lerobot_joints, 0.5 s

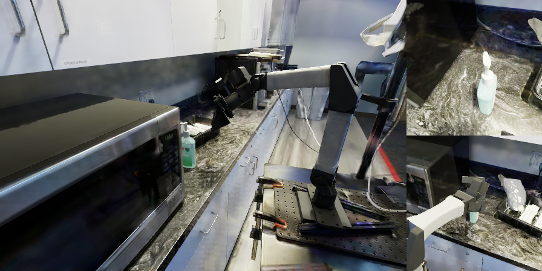R joints -25 90 80 -31 -35 -20, 410 -100 203, 81 25 -54, 24 -97 -10, 69. Camera 247 620 500, 25 -87 -41, -96 -27 -1
{"j1.pos": -25.2, "j2.pos": 90.1, "j3.pos": 80.0, "j4.pos": -30.6, "j5.pos": -34.7, "j6.pos": -19.6, "grip.pos": 93}

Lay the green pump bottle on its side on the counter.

{"j1.pos": -32.2, "j2.pos": 107.7, "j3.pos": 92.3, "j4.pos": -28.3, "j5.pos": -58.1, "j6.pos": -34.1, "grip.pos": 86}
